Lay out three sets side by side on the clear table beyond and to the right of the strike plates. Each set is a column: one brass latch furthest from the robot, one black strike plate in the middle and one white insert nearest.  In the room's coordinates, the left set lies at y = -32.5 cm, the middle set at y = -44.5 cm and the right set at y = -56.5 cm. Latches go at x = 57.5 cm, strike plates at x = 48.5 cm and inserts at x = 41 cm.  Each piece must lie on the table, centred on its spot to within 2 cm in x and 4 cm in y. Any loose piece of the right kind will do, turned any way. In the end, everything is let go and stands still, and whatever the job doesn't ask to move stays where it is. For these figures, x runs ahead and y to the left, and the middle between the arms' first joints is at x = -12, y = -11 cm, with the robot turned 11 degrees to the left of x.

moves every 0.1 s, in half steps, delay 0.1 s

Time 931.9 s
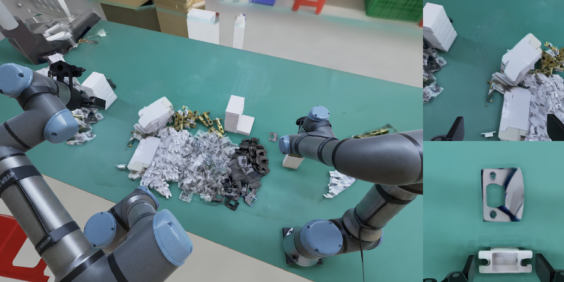C558 R611765397500600500598500478068 L396659386504587549600499495088

hold
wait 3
R498476500
R498450500
R490402501498498500472
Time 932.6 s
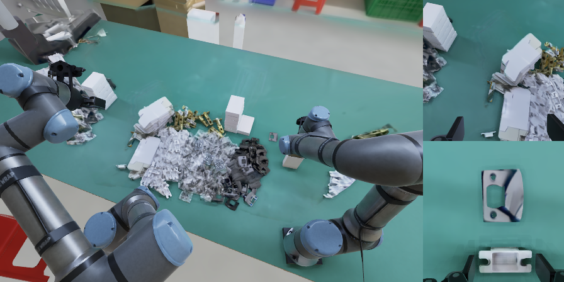C558 R611764397500600500598500478068 L396659386504587549600499495088

R480360504500498500472
R439354511500494500472
R399360516500492500490
R351388524500488500484
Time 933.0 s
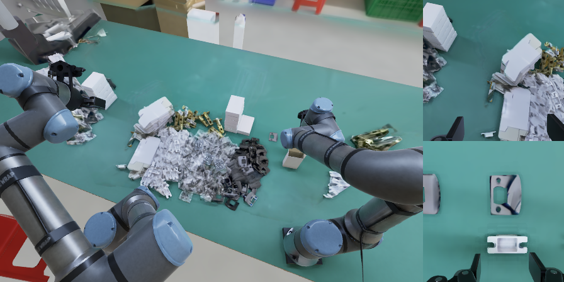C558 R608751397500600500598500479048 L396659386504587549600499495088

R316416529500486500500
R290442533500482500500
R276460534500480500500
R268472533500478500500
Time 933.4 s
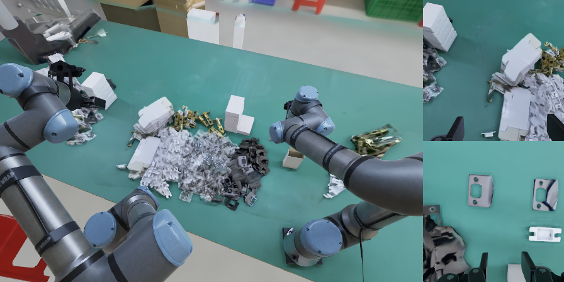C558 R588739401500600500599500485040 L396659386504587549600499495088

R264484531498478500500
R262490529498478500500
R259494528500476500500
R259498524500476500500
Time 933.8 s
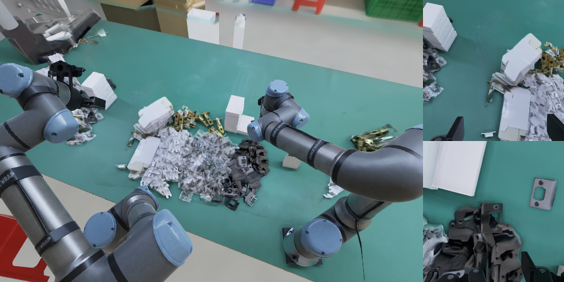C558 R560737405500600500600500494040 L396659386504587549600499495088

R259500522500476500500
R259502522500476500500
R259504520500476500500
R259506520500476500500
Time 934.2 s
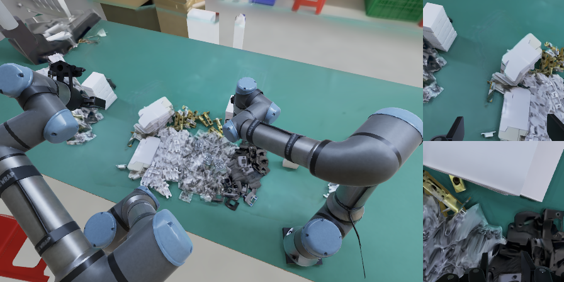C558 R535736408500600500600500503040 L396659386504587549600499495088

R259508518500476500500
R259508518498476498500
R259508518498478498500
R259510518498480498500
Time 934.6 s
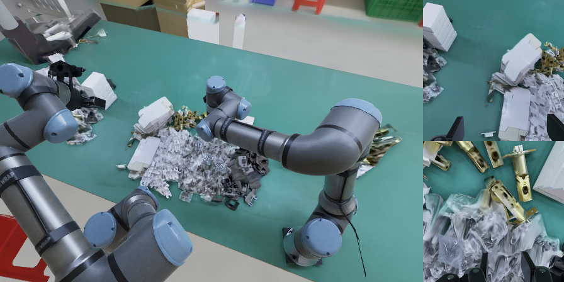C558 R506737411500600500599500513040 L396659386504587549600499495088

R259510518500480500500
R267514517500484500500
R275516516500484500500
R320526513500488500500
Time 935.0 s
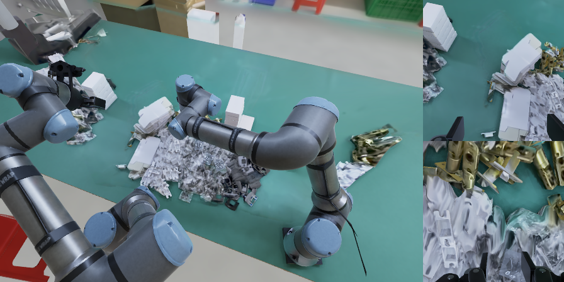C558 R474738413500600500598500522040 L396659386504587549600499495088

R362534509500492500500
R412532505
R450524502
R474516500
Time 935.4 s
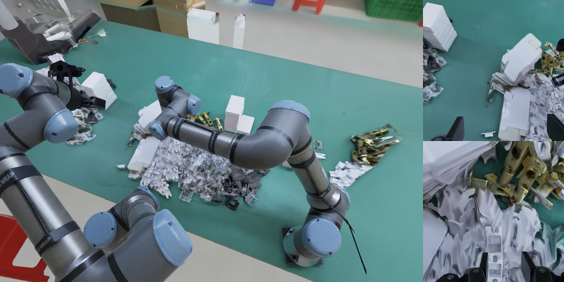C558 R456740415500600500597500526040 L396659386504587549600499495088

R488510501
R494506500
R498504500
hold
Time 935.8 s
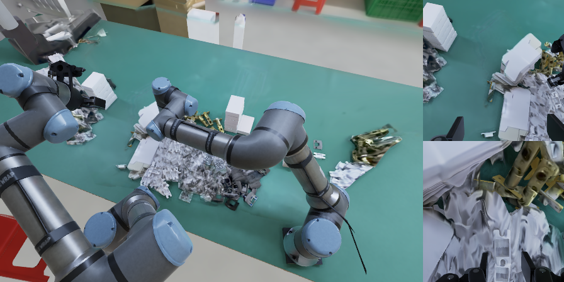C558 R453742415500600500596500526040 L396659386504587549600499495088

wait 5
R502518498500498500500
R503536494500496500500
R503556492
R503574492500494500500
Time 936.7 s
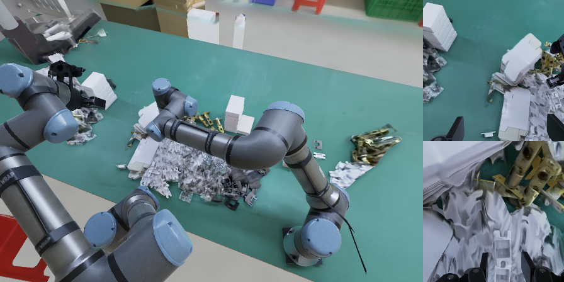C558 R453744415500600500596500527040 L396659386504587549600499495088

R502566494
R502556496
R502544498
R502534498
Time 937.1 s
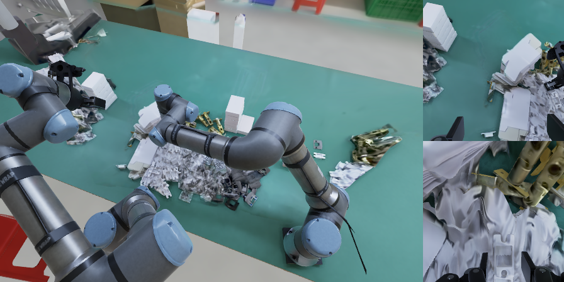C558 R453751414500600500596500529040 L396659386504587549600499495088

R500524498
R500516500
R500510500
R500506500
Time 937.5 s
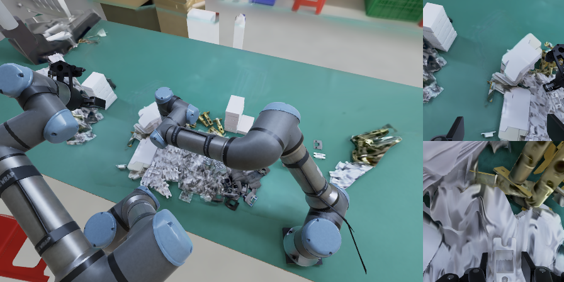C558 R453754414500600500596500529040 L396659386504587549600499495088

R500504500
hold
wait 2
R500500500500500500460
R500500500500500500460
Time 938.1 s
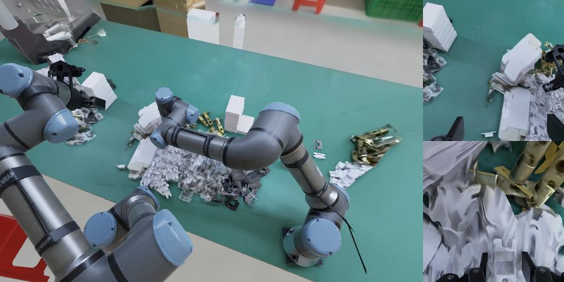C558 R453755414500600500596500529040 L396659386504587549600499495088

R500500500500500500460
hold
R500486500500500500473
R500474500500500500477
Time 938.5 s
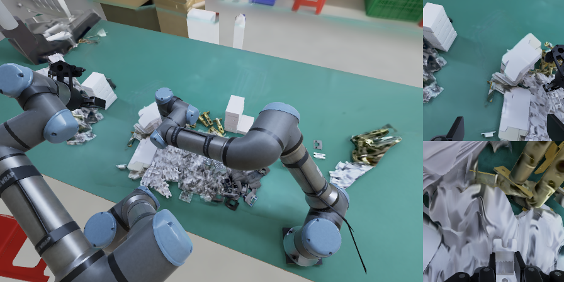C558 R453755414500600500596500529023 L396659386504587549600499495088

R500452500500500500477
R500430500500500500477
R498426500
R498430500
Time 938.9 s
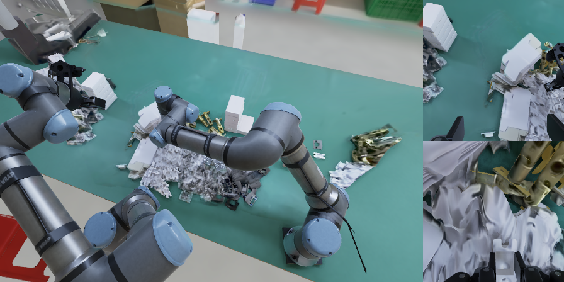C558 R454751414501600500596499529023 L396659386504587549600499495088

R498448500
R498464500
R498476500
R498484500
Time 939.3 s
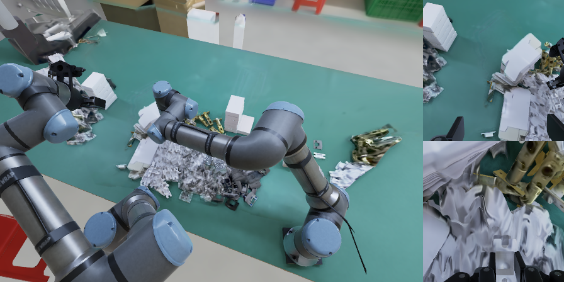C558 R454745414501600500596499529023 L396659386504587549600499495088

R498490500
R498494500
hold
hold
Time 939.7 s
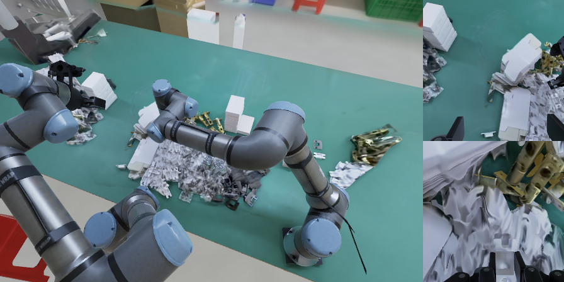C558 R453743414500600500596500529023 L396659386504587549600499495088

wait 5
R502504500
R502504500
R518492499
R532480497500502500490
R584480495500508500490
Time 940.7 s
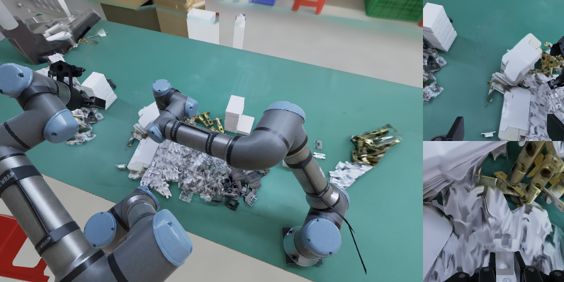C558 R453743414500600500596500529023 L396659386504587549600499495088

R630480493500512500490
R674490490500518500490
R706498487500520500490
R723504484500524500490
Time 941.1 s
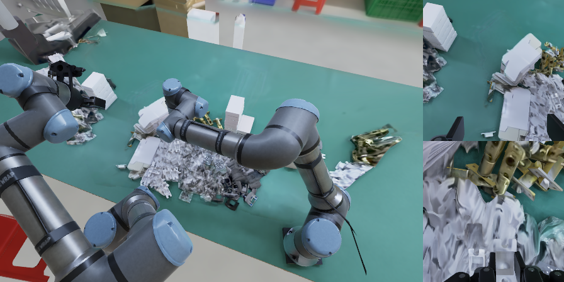C558 R467742413501600500597499525023 L396659386504587549600499495088

R733506483500528500490
R739510480500530500490
R741510480500532500490
R741512480500532502490
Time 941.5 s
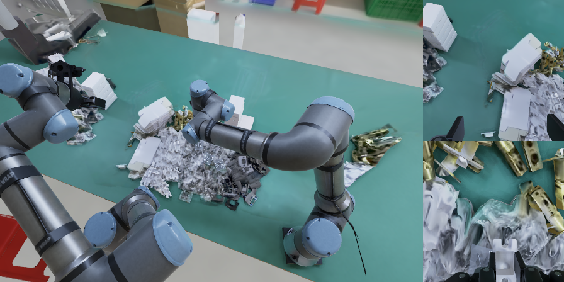C558 R495743411501600500599499514023 L396659386504587549600499495088

R741512480500534502490
R741512480500534502490
R741512480500534500490
R741512480500532500490
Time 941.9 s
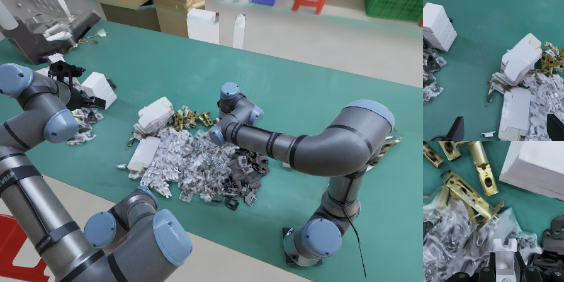C558 R524745409500600499600500500023 L396659386504587549600499495088

R741514480500530500490
R741518480502528500490
R741520480502526500490
R719536482502522500490
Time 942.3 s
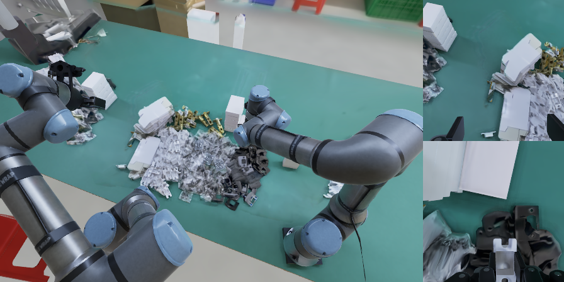C558 R553747407500600499599500487023 L396659386504587549600499495088

R697552484500520500490
R646574488500514500490
R600592492500508500490
R560586495
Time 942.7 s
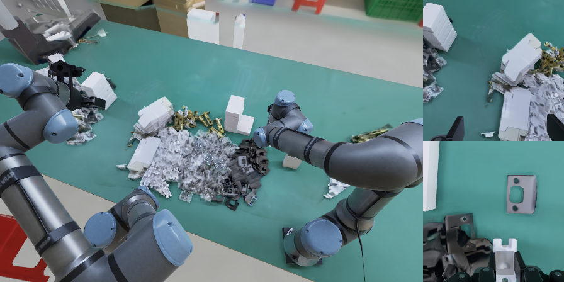C558 R577752405500600500598500479023 L396659386504587549600499495088

R532572495
R516548499
R508528499
R504514500
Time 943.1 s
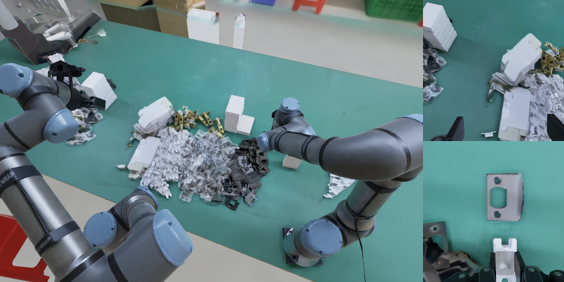C558 R582761404500600500598500478023 L396659386504587549600499495088

R502508500
hold
hold
hold
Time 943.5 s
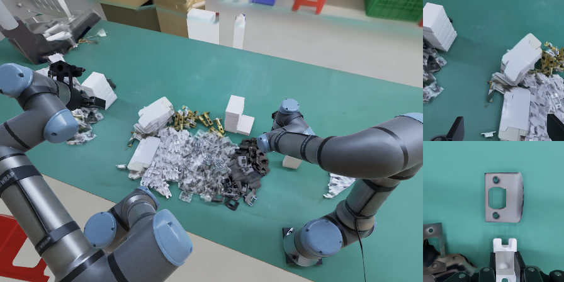C558 R582763404500600500598500478023 L396659386504587549600499495088

hold
R500496500500500500519
R500496500500500500519
R500496500500500500519
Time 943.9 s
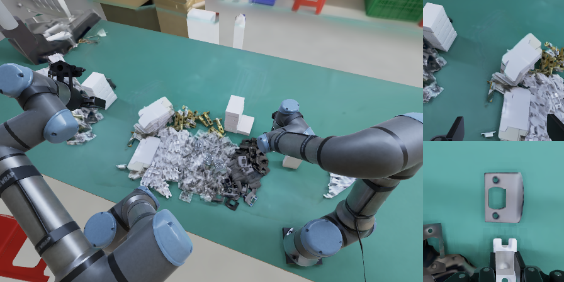C558 R582763404500600500598500478023 L396659386504587549600499495088

R500496500500500500519
R500496502500500500515
R500496502
hold
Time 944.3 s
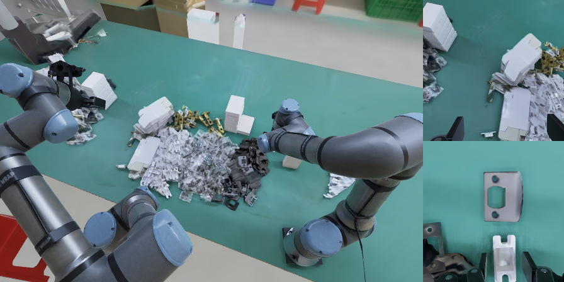C558 R582763404500600499598499478042 L396659386504587549600499495088

hold
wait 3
R498476500
R498452500
R480406506500498500491
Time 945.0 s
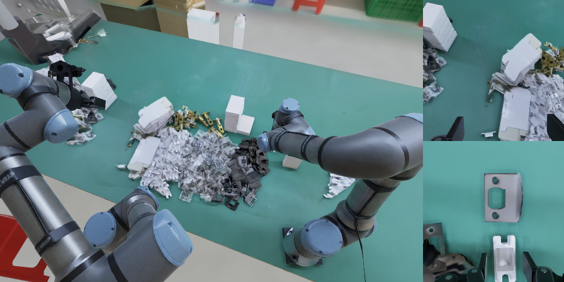C558 R582762404500600499598499478042 L396659386504587549600499495088

R461366513500494500491
R426344524500488500491
R396332535500482500490
R371334545500476500500
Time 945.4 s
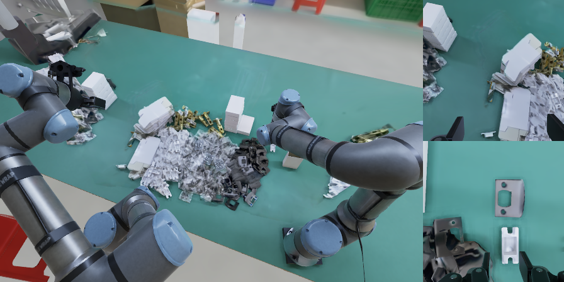C558 R578748406500600499598499480034 L396659386504587549600499495088

R354338550500472500500
R338348559500468500500
R329358564500464500500
R319378573500462500500
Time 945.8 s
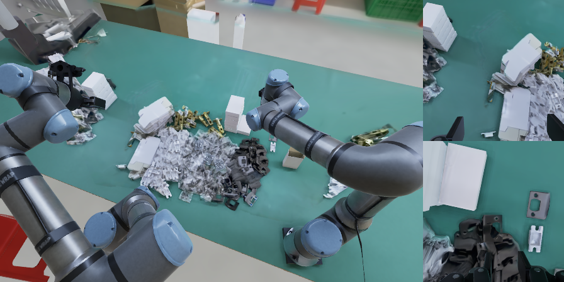C558 R561728413500600500600500491032 L396659386504587549600499495088

R312394580500460500500
R307418590500460500500
R303438598500458500500
R304472608500458500500
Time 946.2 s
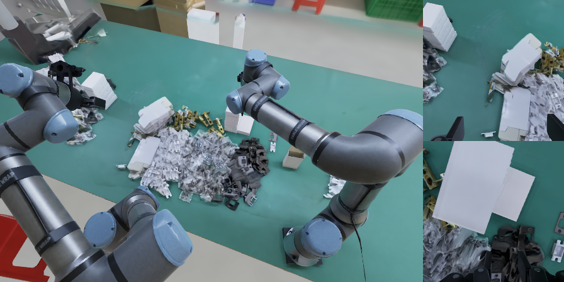C558 R539715422500600500600500507032 L396659386504587549600499495088

R307500616500458500500
R315538623500460500500
R324566627500462500500
R345606619500464500500
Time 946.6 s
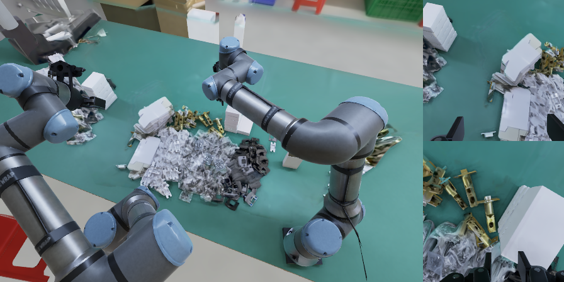C558 R516713436500600500597500524032 L396659386504587549600499495088

R364636609500466500500
R400668580500470500500
R430688556500472500500
R459672533500480500500
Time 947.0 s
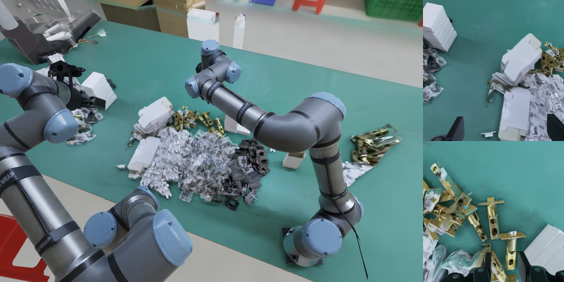C558 R500727450500600500593500538032 L396659386504587549600499495088

R477650516498486498500
R490608505498492498500
R496570500
R498540498
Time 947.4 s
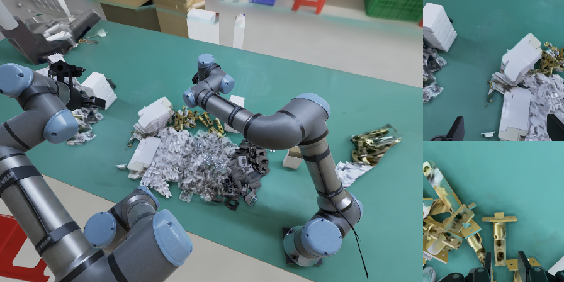C558 R496744453500600500590500544032 L396659386504587549600499495088

R498524498
R500514498
R500510498
R500508498
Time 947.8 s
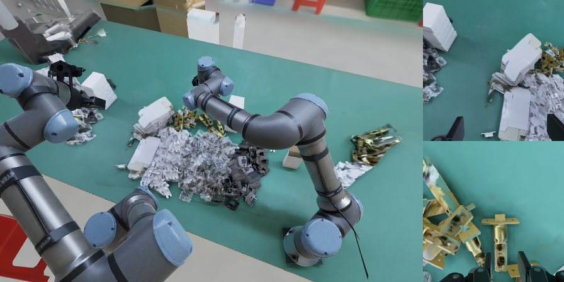C558 R496748453500600500589500545032 L396659386504587549600499495088

R500506498
hold
hold
hold
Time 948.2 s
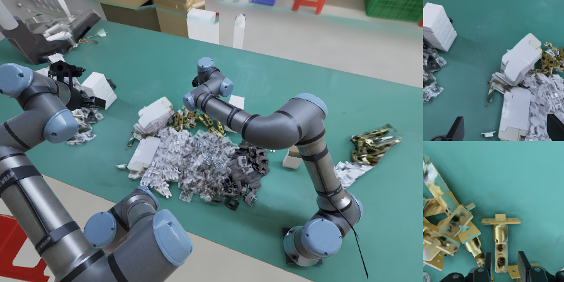C558 R496749453501600500589500545032 L396659386504587549600499495088

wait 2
R500518498
R500540496
R500568496500498500500
R502592496
R502586496
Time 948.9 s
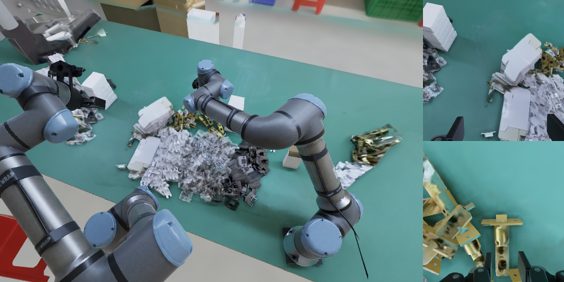C558 R496753452501600500589500545032 L396659386504587549600499495088

R502572498
R500554498
R500542500
R500528500
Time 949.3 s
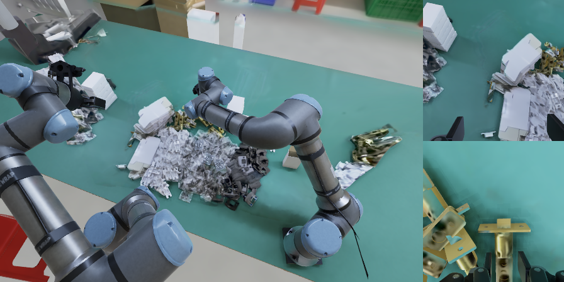C558 R496761452501600500589500546032 L396659386504587549600499495088

R500518500
R500510500
R500504500
hold
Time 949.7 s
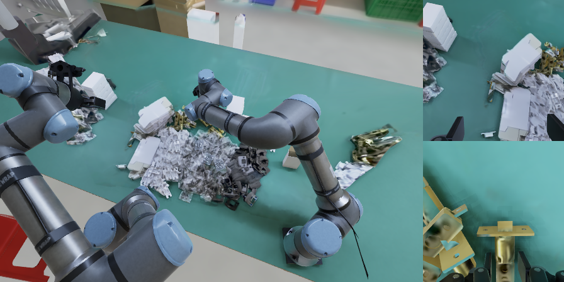C558 R496765452501600500589500546032 L396659386504587549600499495088

hold
hold
hold
R500500500500500500468
R500500500500500500468
